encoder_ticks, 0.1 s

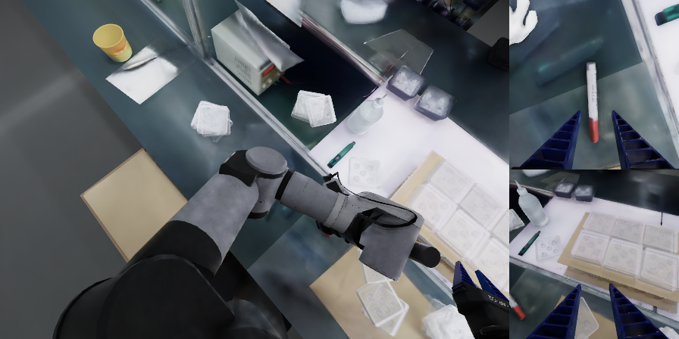R joints -37 -74 41 -140 -29 60 -31, 424 -161 239, 73 29 -61, 37 -93 1, 39. L joints -54 25 -55 -96 39 109 -48, 338 100 67, 11 29 -95, 93 -36 0, 43. Camera 139 201 751, 18 21 -96, 74 -67 0
1626,1206,2513,458,1719,2726,1700,39,1435,2328,1419,957,2495,3287,1504,43

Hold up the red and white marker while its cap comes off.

1626,1206,2513,458,1719,2726,1700,40,1414,2334,1391,953,2530,3280,1449,44
